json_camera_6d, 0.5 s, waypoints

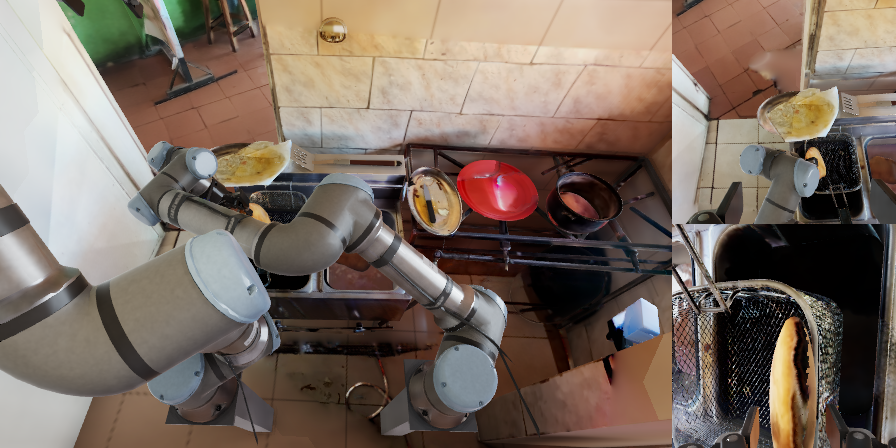R -293 -28 1114, 50 48 72, -86 29 41, 50. L -340 -322 532, 1 9 100, 100 6 -1, 87. Camera 1835, 1 -56 -83
{"right": {"position": [-0.293, -0.028, 1.114], "rotation": [0.014, 0.828, -0.560, -0.865, 0.291, 0.409], "gripper": 0.050}, "left": {"position": [-0.340, -0.322, 0.532], "rotation": [0.057, -0.994, 0.092, 0.998, 0.056, -0.013], "gripper": 0.087}}

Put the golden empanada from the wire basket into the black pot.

{"right": {"position": [-0.286, -0.025, 1.122], "rotation": [0.014, 0.830, -0.557, -0.868, 0.287, 0.406], "gripper": 0.050}, "left": {"position": [-0.340, -0.322, 0.532], "rotation": [0.057, -0.994, 0.092, 0.998, 0.056, -0.013], "gripper": 0.087}}
